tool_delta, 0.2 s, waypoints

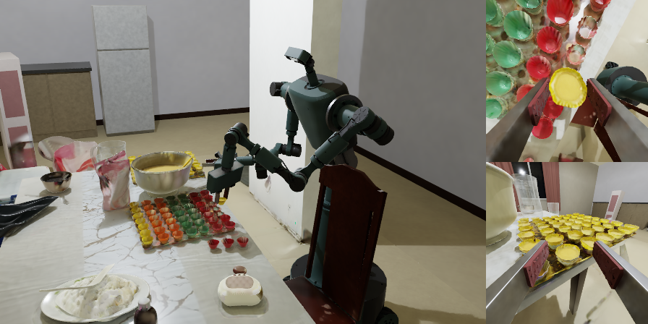R -183 771 2097, -96 14 25, 25 -1 97, 48. L -86 738 1601, -16 96 23, 70 -6 71, 38. Camera 827, 0 34 94, 100 0 0

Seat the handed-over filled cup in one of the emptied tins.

R494500507500500500499 L498499510503501489497
